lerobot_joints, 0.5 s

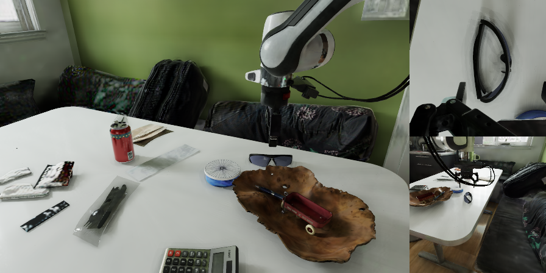R joints -4 39 0 -97 3 138 -50, 676 -47 84, 0 0 -100, -69 73 0, 89. Camera 238 556 439, 71 -57 -42, -63 -77 -3
{"j1.pos": -3.6, "j2.pos": 39.0, "j3.pos": -0.3, "j4.pos": -96.7, "j5.pos": 2.6, "j6.pos": 137.6, "j7.pos": -50.0, "grip.pos": 100}

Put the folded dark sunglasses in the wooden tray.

{"j1.pos": -4.1, "j2.pos": 42.0, "j3.pos": -0.4, "j4.pos": -95.8, "j5.pos": 2.6, "j6.pos": 139.5, "j7.pos": -51.7, "grip.pos": 100}
